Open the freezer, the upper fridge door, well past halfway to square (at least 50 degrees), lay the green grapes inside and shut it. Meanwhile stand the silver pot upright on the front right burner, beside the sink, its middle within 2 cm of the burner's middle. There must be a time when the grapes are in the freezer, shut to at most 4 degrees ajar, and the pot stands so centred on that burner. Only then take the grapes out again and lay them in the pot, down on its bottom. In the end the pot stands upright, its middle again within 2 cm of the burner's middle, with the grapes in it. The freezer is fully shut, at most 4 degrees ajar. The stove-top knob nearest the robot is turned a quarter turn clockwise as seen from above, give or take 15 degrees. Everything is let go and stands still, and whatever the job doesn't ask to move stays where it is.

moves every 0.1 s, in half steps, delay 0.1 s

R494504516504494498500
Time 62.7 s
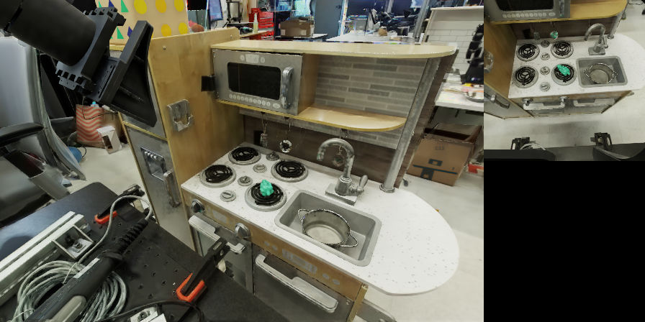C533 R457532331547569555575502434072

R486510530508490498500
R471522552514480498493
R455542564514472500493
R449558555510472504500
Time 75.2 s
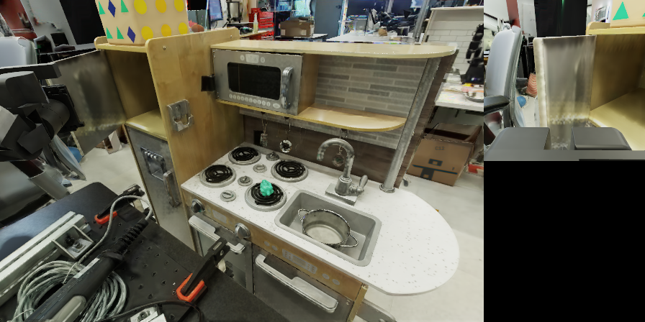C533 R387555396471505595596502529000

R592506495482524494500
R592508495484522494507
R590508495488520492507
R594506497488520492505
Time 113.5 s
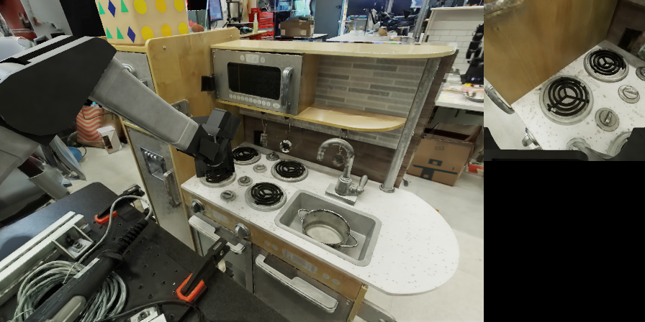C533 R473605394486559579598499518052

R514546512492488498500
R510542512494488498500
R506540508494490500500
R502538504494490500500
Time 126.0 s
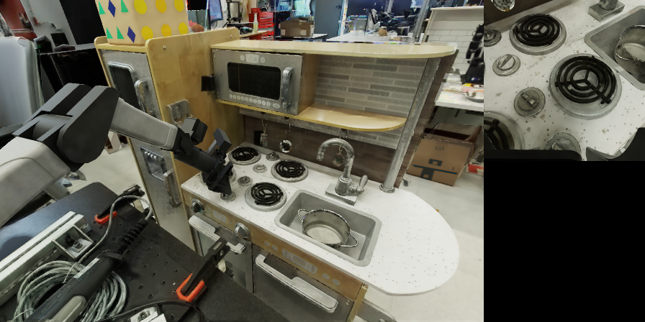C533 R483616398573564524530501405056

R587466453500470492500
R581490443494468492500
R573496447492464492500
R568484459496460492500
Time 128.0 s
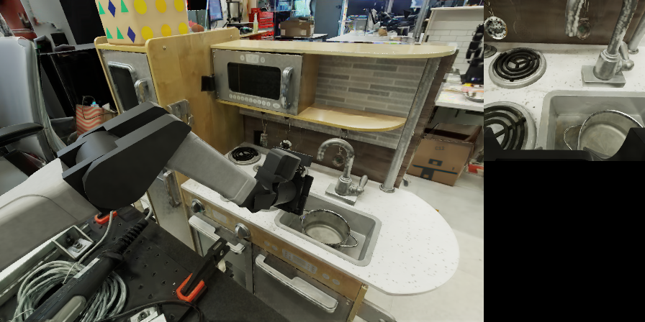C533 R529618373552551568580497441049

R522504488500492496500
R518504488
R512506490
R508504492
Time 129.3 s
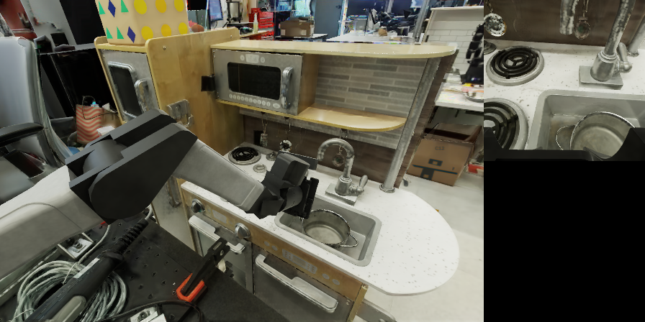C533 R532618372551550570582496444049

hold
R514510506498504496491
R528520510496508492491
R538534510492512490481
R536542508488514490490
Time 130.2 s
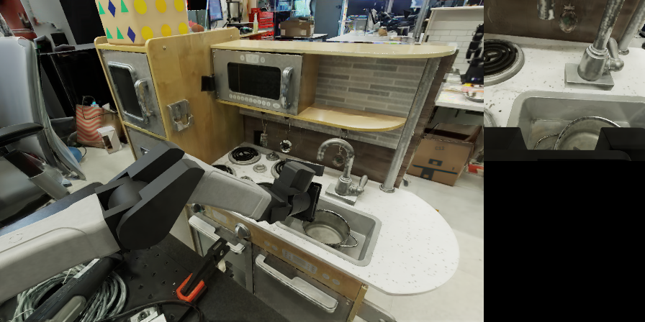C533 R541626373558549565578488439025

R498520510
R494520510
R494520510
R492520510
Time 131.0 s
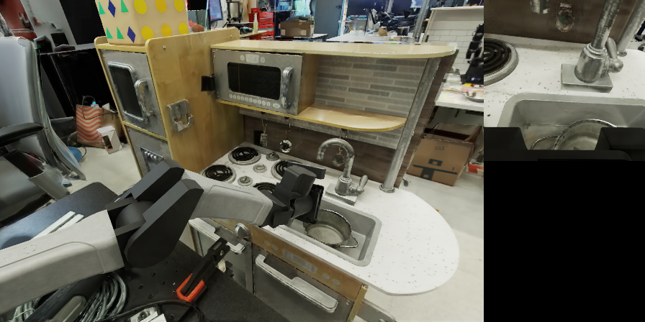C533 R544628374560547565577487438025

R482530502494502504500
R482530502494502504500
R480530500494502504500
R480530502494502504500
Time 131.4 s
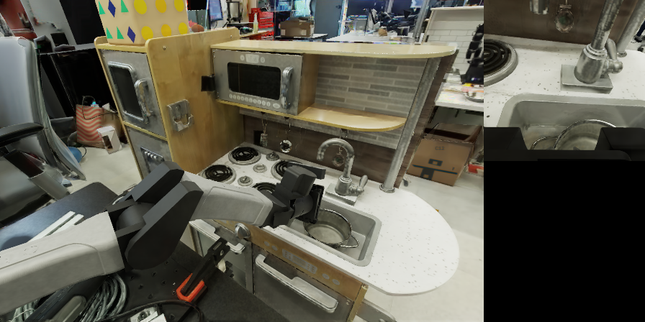C533 R544628374560546565577486438025

R482530500494502504500
R482528498494500504500
R486526496496500504500
R490524490496500504500
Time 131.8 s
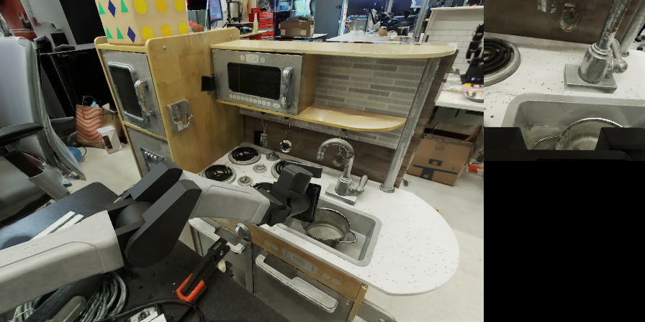C533 R542629376560547564577485438025

R496522488
R496520486
R496518488
R494518490
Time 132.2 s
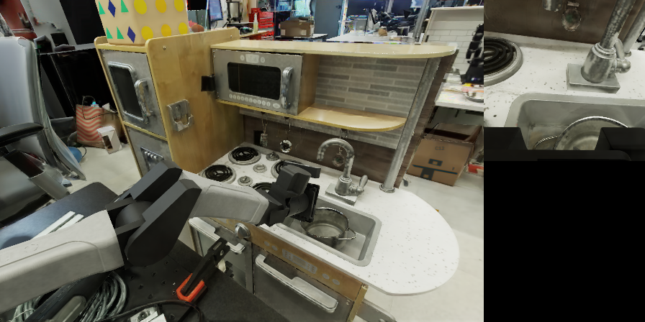C533 R541631376560548564578486439025

R496516492
R504498498
R514474506504500496500
R516468508504500494500
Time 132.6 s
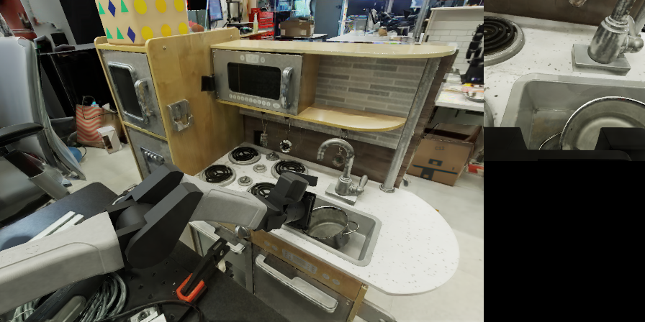C533 R539636374558552562578486439025

R516468510506500494500
R516468508506500494500
R514468508506500494500
R512470508504500494500
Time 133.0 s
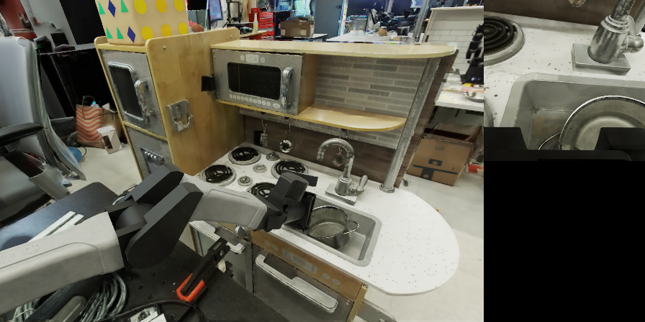C533 R539636374558552562578486439025

R512472506504500496500
R508474504
R508474504
R508476504
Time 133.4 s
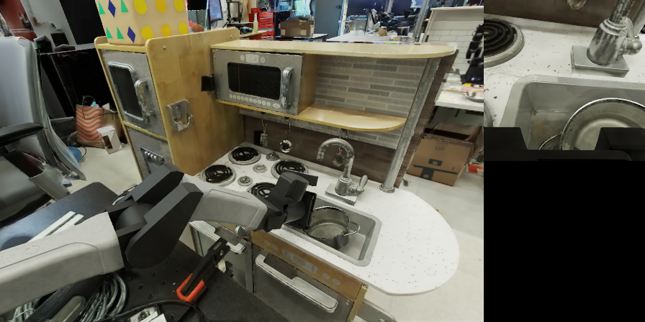C533 R539635374559551563578486438025

R504480504
R504480504
R502484504
R502490502
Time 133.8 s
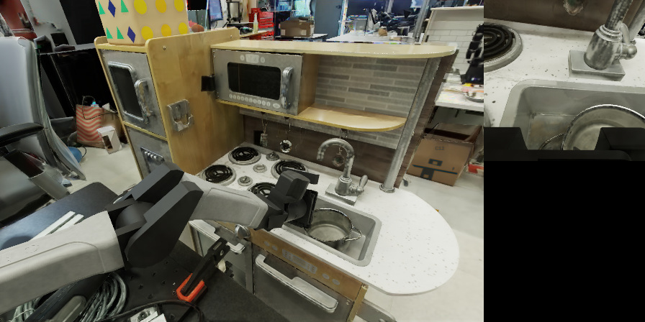C533 R541632375560550563577485438025

hold
R496508500
R496506498
R498504500
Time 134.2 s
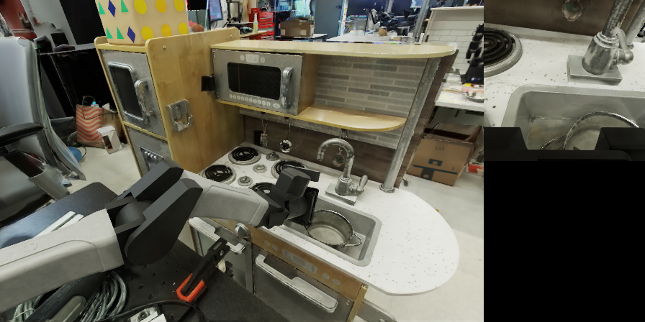C533 R541632375560550563577486438025

R498504500
hold
hold
R500500502500500500475
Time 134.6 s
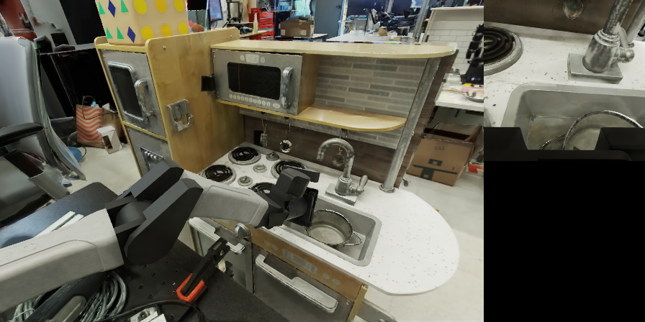C533 R540632375560550563577486438018

R500500502500500500475
R500500502500500500489
hold
hold
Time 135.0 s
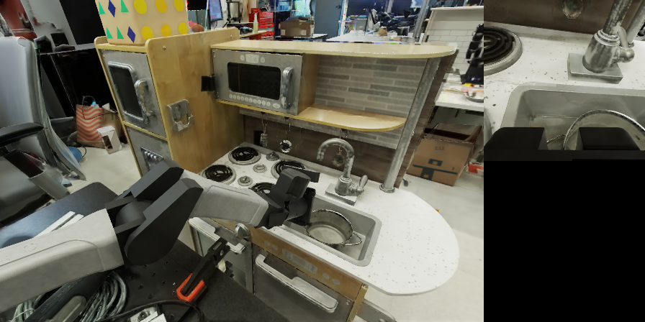C533 R540632374560550563577486438004

hold
R502492504
R506486506502500496496
R510470508504500494496
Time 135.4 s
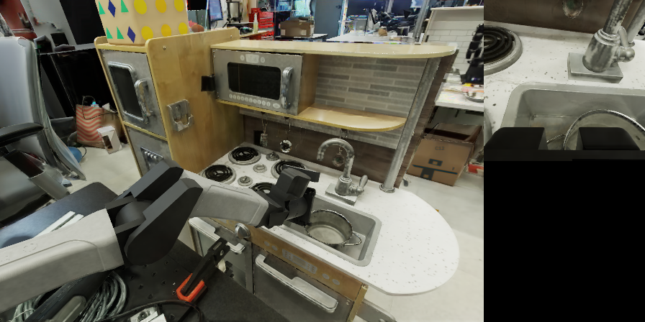C533 R540632374559551563577486438004

R514456512506500494496
R512424512504500494496
R512388510504500494496
R512358512504500494496
R516340514504500494496
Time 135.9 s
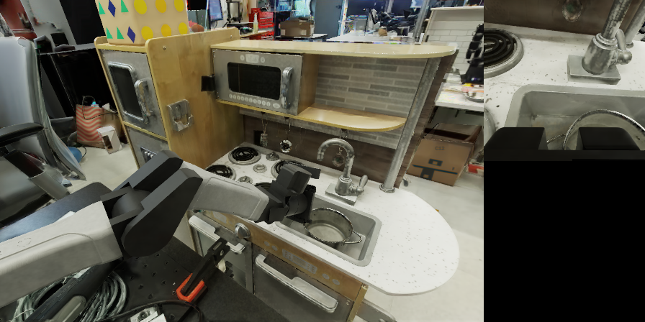C533 R540625374559552562578486438004

R502348518504498494496
R484368518
R454416528500494500496
R432454537500492502496
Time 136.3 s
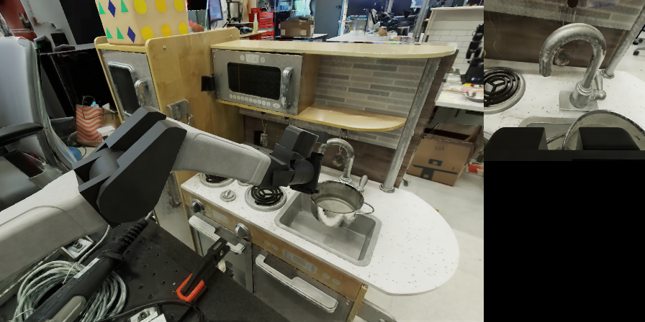C533 R542602376560549563577485438004

R428480543498490502496
R419494551500490502496
R419488551502490498496
R432478545502492498496
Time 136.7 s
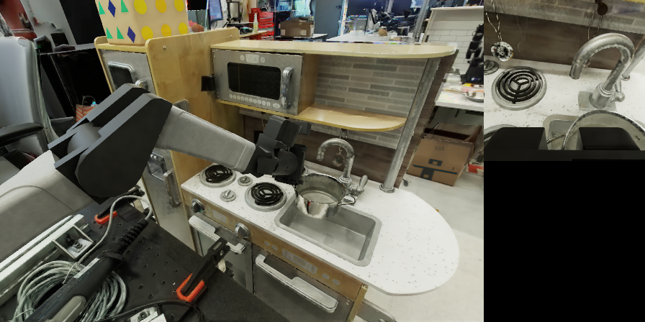C533 R529604382554552566581487443004

R432468545502492496496
R431464549504492494496
R434464545504494494496
R427470547504494496496
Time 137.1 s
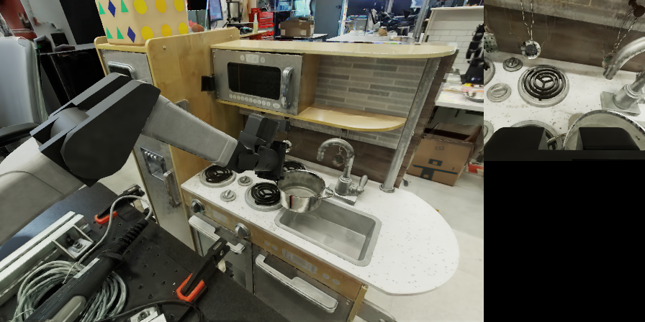C533 R518604389551552568584486448004

R427476547504494496496
R432478543504494496496
R454476530504496496496
R462474524504496496496
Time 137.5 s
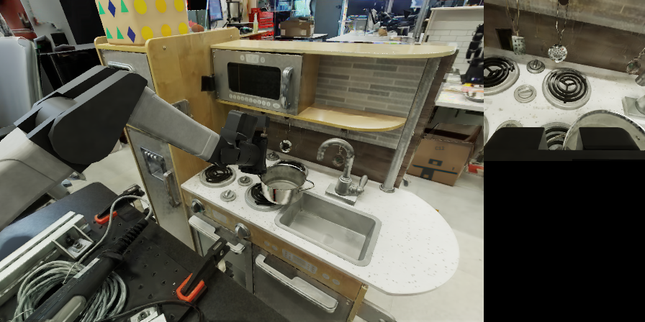C533 R506604396547552571587487452004

R468470522504498496496
R468470520
R466470524504498496496
R466472524504496496496
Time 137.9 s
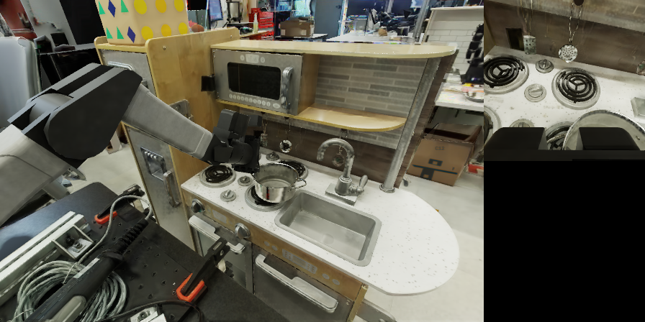C533 R502604398547552571587487453004

R472474520504496496496
R482474512504498496496
R484472512504500496496
R482472514504500496496
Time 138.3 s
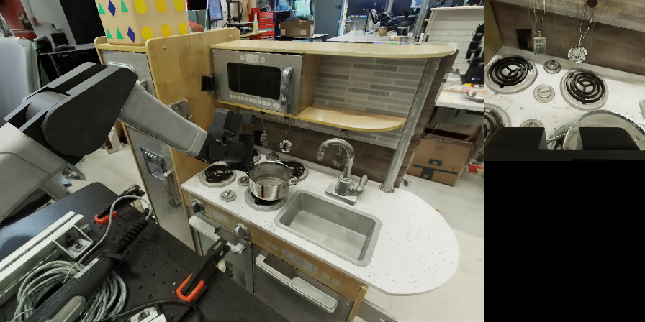C533 R500604399546553572588487454004

R478472516504498496496
R476472518506498496496
R480472514506498496496
R486472510504500496496
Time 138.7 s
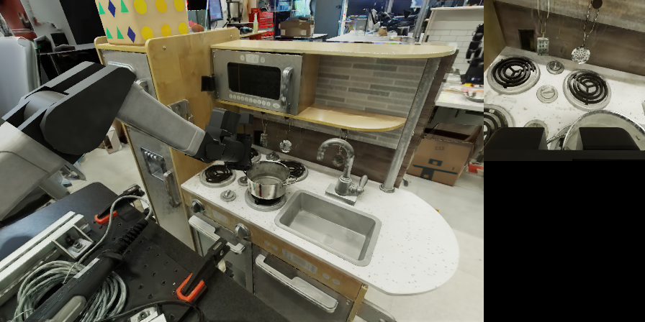C533 R498604401545552572588487454004

R492472506
R492472506504500496496
R492472508504500496496
R492472508
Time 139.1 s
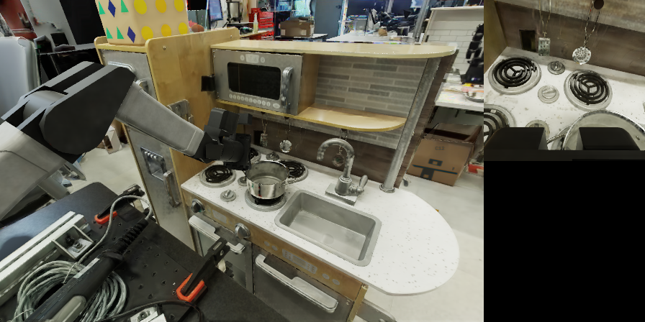C533 R498604400546552572588487454004

R494474508
R494482506
R496494502
R500506498
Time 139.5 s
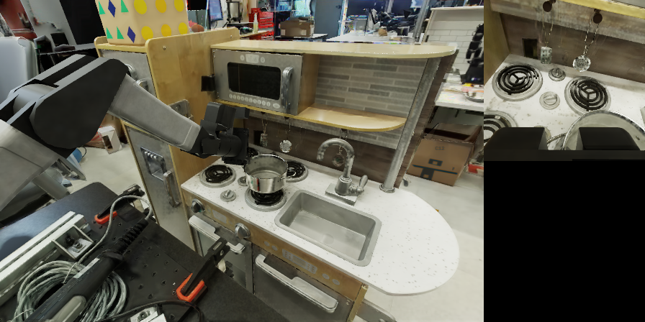C533 R497599402546550573588486454004

R500510496
R500508496
R500508496
R500508498
R500506500
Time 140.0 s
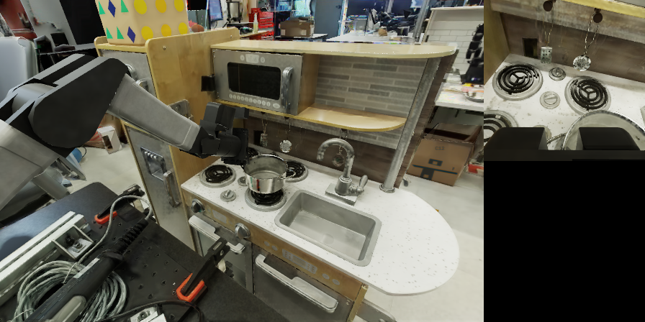C533 R497600402546550573588486454004

R502504498
R502504500
R502504500
R502520498
R502534498
R502550496
R500566492
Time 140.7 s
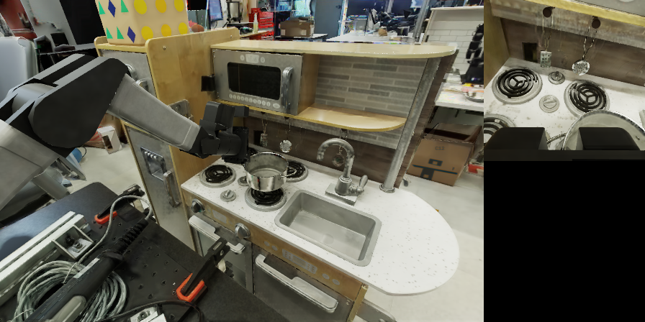C533 R498598403548546575587485454004

R496580488492500504496
R496578488492500504496
R498566490494500504496
R500558492494500504496
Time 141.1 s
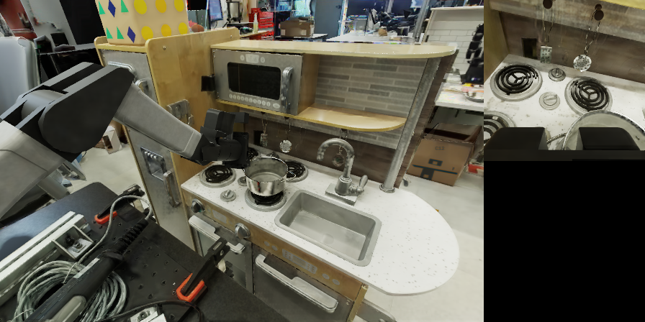C533 R497604402547548574587486454004

R500554492494500504496
R500554492
R500552494
R502544496
